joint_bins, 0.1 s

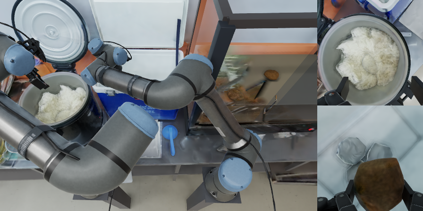R joints -33 -137 -58 -90 76 101, 558 194 272, 8 -34 -94, -69 -70 19, 65. L joints -31 -62 -108 -92 77 107, 328 481 554, 26 0 -97, -74 -64 -20, 87. Camera -181 -18 1159, 54 2 -84, 2 -100 -1

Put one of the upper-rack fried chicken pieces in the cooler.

125 119 131 129 134 135 186 128 128 128 128 128 128 254
